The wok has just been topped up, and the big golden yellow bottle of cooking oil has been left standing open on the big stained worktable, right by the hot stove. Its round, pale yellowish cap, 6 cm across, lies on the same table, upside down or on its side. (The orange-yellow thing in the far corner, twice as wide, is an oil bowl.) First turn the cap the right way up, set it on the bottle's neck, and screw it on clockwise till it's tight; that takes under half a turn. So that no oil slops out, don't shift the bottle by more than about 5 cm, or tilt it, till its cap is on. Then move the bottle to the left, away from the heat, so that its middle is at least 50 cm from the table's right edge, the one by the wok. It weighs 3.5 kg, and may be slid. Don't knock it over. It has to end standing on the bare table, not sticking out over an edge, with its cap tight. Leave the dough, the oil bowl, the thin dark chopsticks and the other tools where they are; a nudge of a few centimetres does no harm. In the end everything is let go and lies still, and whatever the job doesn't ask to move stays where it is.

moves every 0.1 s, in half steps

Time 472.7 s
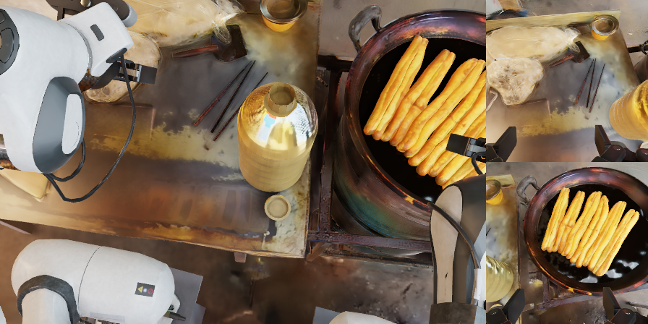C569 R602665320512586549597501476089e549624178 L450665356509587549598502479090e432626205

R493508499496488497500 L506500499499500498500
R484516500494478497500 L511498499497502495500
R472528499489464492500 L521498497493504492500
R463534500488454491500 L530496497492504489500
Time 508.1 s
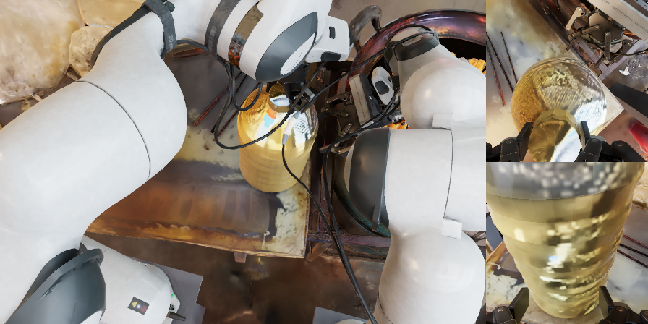C569 R545741358420559486483500599081e561617290 L522689354500600500568500426059e449597262

R498494496 L505500504
R498494496 L505500504
R498496496 L505500504
R498498496 L505500504
R499500494 L504500503
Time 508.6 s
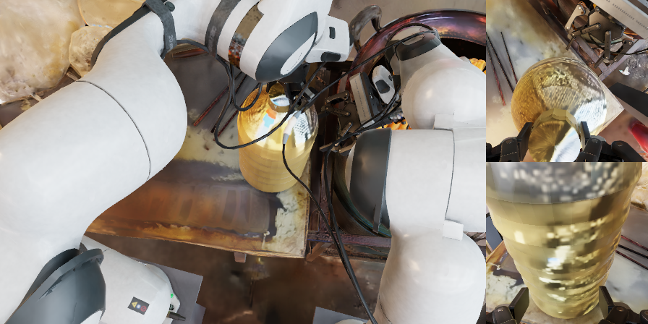C569 R545740358420558487483500599081e561617289 L522689354500600500567500426059e449597262

R499500494 L504500503
R499500494 L505500504
L504500503
L504500503
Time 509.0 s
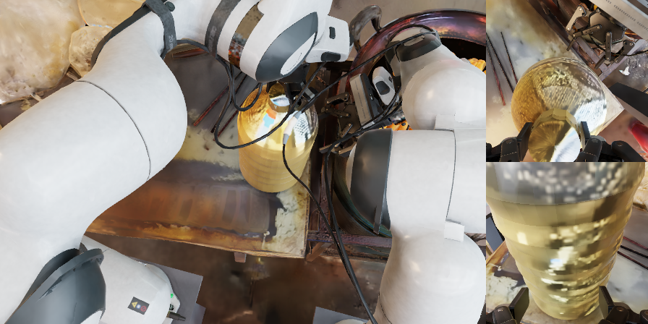C569 R545740358420558487484500599081e561616289 L522689354500600500567500426059e449597262

L504500503
L504500503
L504500503
L504500503
R487504498 L501496502
R473504497 L500492500
R463502495 L504476500505500497490
R455502497 L508460502509500495490
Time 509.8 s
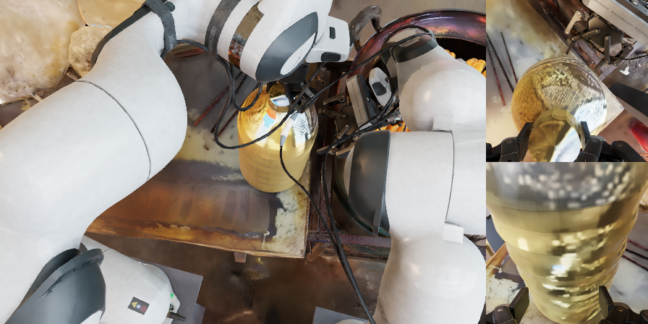C569 R542740357420558486483500598081e560616288 L522689354500600500567500426059e449597262

R447496495499500503500 L514440504513498495490
R443492492497500506500 L516420505519498492490
R446492489497498506500 L511420503516496491490
R440494483496498509500e504492491 L505420504516496491490
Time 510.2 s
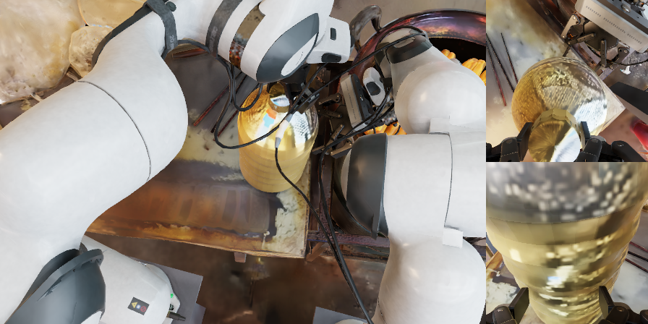C569 R540740357420559486483501599082e560615287 L522689354499600500566501425059e449597261

R428494476498498508500e501488486 L490420499516498491490
R414494472496498509500 L478420494516498491490
R401494465496496509500 L462420489516498491490
R390494462496496509500 L453422485518496490490
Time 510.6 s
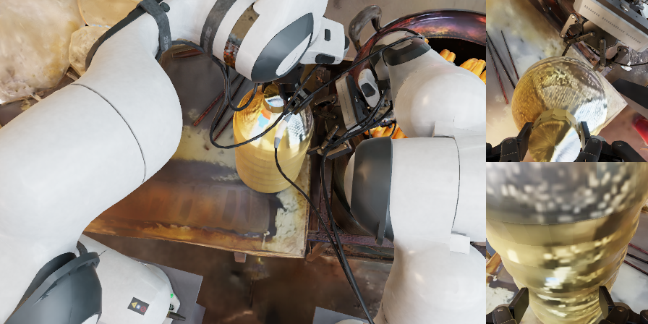C569 R537740356420559488485500599082e560614286 L518689353498600500564501423059e448597260

R384494459496496509500 L447422481518496490490
R381494458495496507500 L444422481519494489490
R384494459497498506500 L444422481518494488490
R385492460497498506500 L447422481518494488490
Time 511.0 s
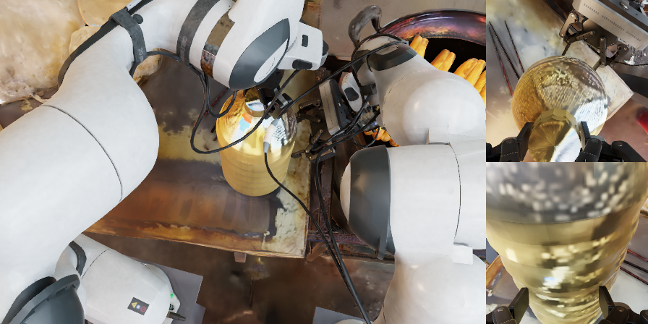C569 R527740354420559488486500599082e558612283 L509689351497600500563502422059e444598254

R388492461497498506500 L449422482518494488490
R390492462497498506500 L450422484518494488490
R389492465497498506500 L450422484518494488490
R500500500500500500500 L500500500500500500490
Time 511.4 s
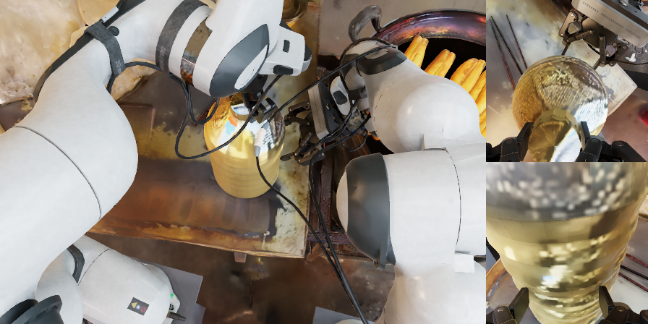C569 R521740352420558489486500599082e557611281 L503689349498600500561502421059e441598249

R500500500 L500500500
R522496506 L518498504
R518496504 L518498504
R513496502 L518498504
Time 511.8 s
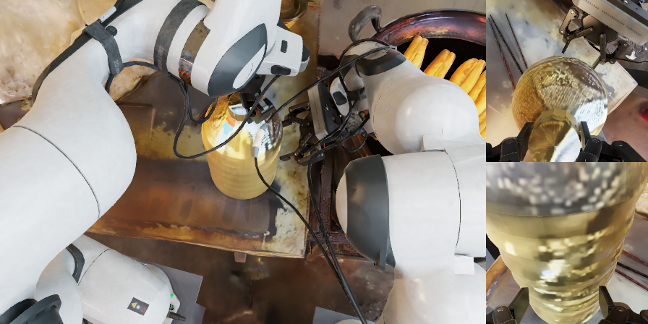C569 R522740352420559490487500599082e557611281 L502689349497600500561502421059e441599249

R507496501 L518498504
R506496499 L517498502
R495494496497496504500 L521478505506498494490
R486492492497496506500 L526458506512498489490
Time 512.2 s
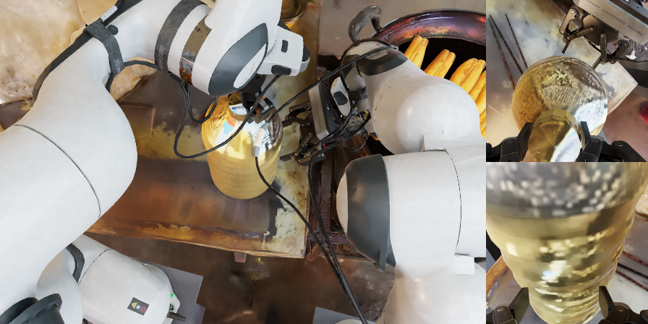C569 R522739352419558490487500599082e557611281 L503689349497600500560502420059e441598250

R478492489497494506500 L533438510516496487490
R473494488497494506500 L535420510520496487490
R472496490497496504500 L527420508520494487490
R465496490497496504500 L520420507520494487490
R451496486497496504500 L506420503520494487490
R439496483 L494420501520496487490
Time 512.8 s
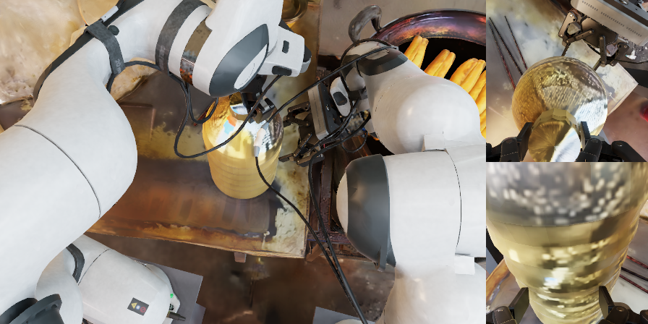C569 R521739351419557489487501599082e557611281 L503689349497600500560502420059e441599249

R422496479 L478420498520496487490
R409496475 L465420494520496487490
R399496473497500504500 L457420492520496487490
R394496469 L449420489518496488490
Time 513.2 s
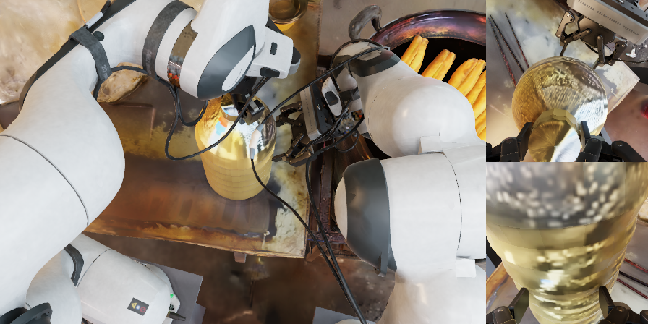C569 R516739351419557489487501599082e556610280 L498689348498600500558501419059e439599247

R393498467 L447420490519496489490
R393496467 L447420490519494489490
R500500500500500500500 L500500500500500500490
R500500500 L500500500500500500490
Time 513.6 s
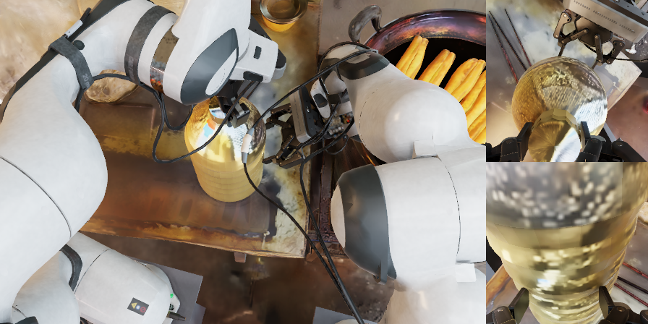C569 R512739350419557489486500599082e555610279 L493689347499600500556501417059e437600244

R510498501 L506498503
R504498500 L505498502
L505498502
L505498502
R493502495 L511478503505498497490
R484504491498496501500 L515458506510498492490
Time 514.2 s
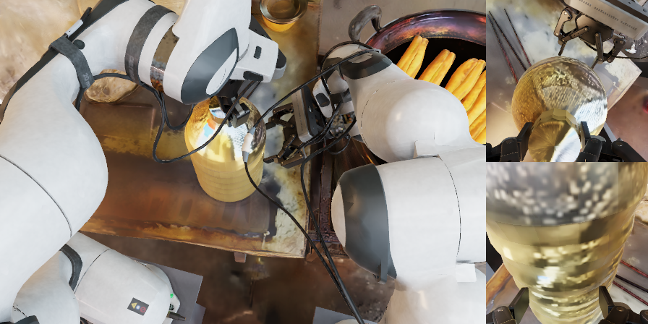C569 R512738350419557489487500599082e555610279 L493689347499600500556501417059e437600244

R474502487 L518440508514498492490
R466502484497494504500 L525420512519498489490
R465502485 L516420509519498489490
R459502484 L511420508519498489490
R447502481 L498420505519498489490
R434502479498498501500 L486420503519500489490
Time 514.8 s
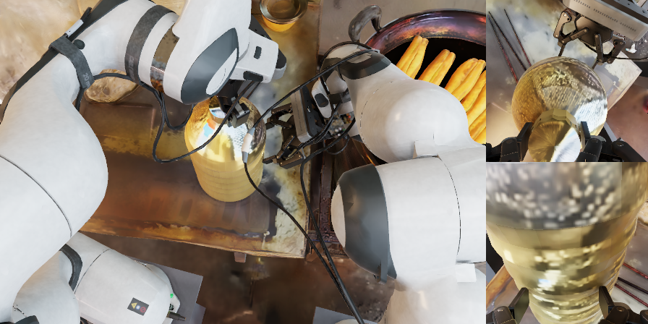C569 R511738350418557488486501599082e555610279 L493689347498600500555501416059e436600243

R419502476 L470422500519500489490
R403502473 L457422496519498489490
R394500469 L447422495519496489490
R390500466497500504500 L442422493519496489490
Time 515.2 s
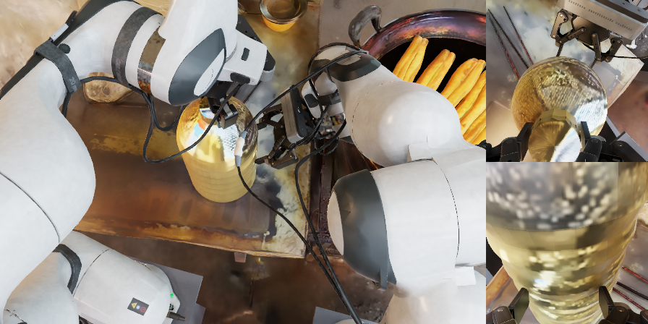C569 R506738349419558489486500599082e554609278 L488689346498600500552501415059e435601241

R390500466 L442422493520496491490
R393498467 L442422493520494491490
R396498468497502504500 L444422494520494491490
R396498468497504504500 L445422496519494489490
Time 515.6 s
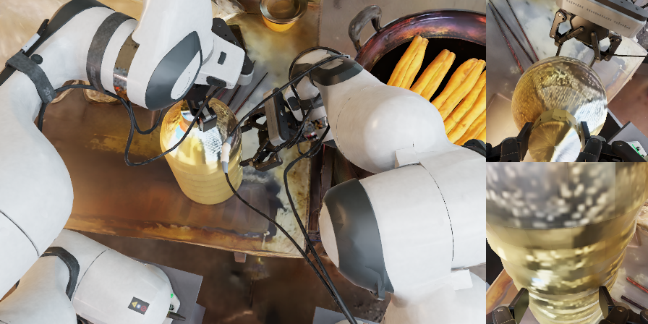C569 R497739348419558489487500599082e551609276 L479689345498600500550501414059e432603237

R397496470497504504500 L445422496519494489490
R398496472497504504500 L445422496522494490490
R398496472496502505500 L445422496522492490490
R399496473496502505500 L446422498522492490490
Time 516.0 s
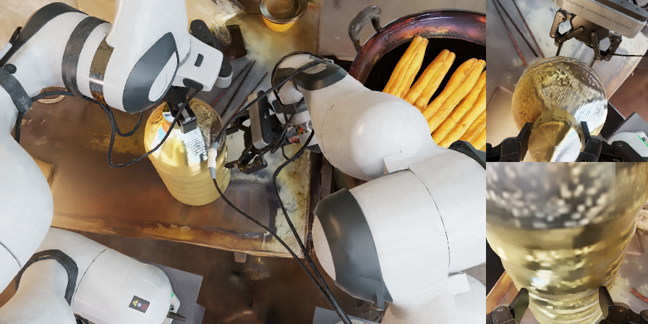C569 R489739346419558491488500599082e549609275 L471689344498600500549501413059e430605233

R399496473496502505500 L446422498522492490490
R398496476497504504500 L444422498520492491490
R399496478 L444422498520492491490
R397496479 L443422499522494490490
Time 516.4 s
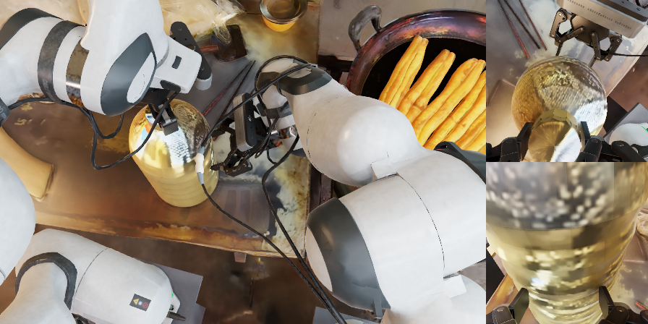C569 R481738345419558492490500600082e547609274 L463689343498600499548500412059e429607230

R398496480 L444422501523494492490
R397496483497502504500 L444422501523492492490
R398498485 L442422502523492492490
R397498486e473512505 L442422502523492492490
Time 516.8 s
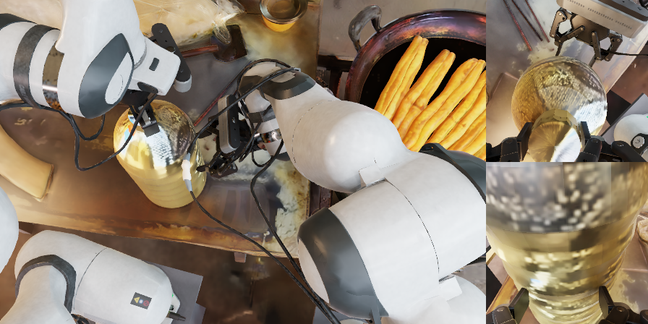C569 R473738344419558493492500600082e545609273 L455689342498600499547500411059e427609227

R398500488498502505500e473514508 L440422503523492492490
R398502489498502505500 L440422503523492492490
R399504491497502506500 L441424505524492494490
R400506493497502506500 L441424505524492494490
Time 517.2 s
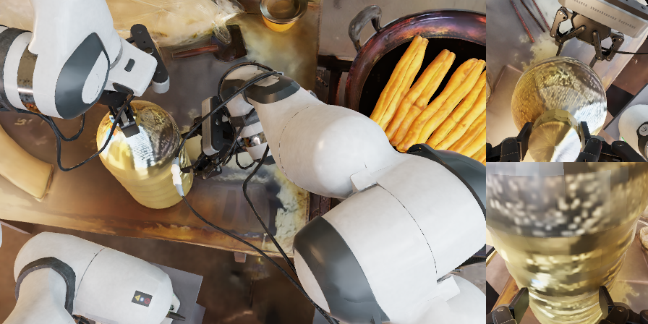C569 R465737343419558494493499600082e543609272 L447689342498600499545500411059e427610225

R401508495496504505500 L442424507522492495490
R400512496497504504500 L441424505522492495490
R400514496 L439424506522492495490
R398516497 L438424507522492495490
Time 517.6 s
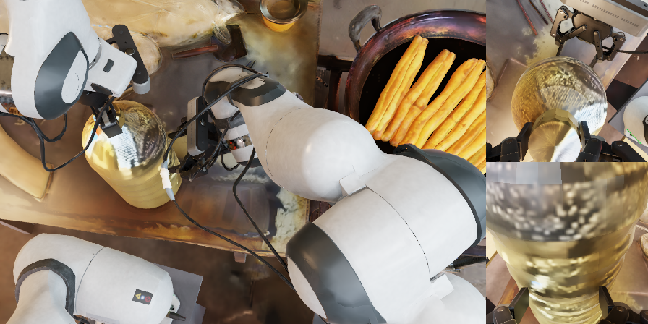C569 R458736343418557496494499600082e541609272 L439689342498600500544500410059e427611223

R399518498497502504500 L436424508523492496490
R399518498496504505500 L436424508523492496490
R399520498495504503500 L434424509521492497490
R400522500496504502500 L434424509521494497490
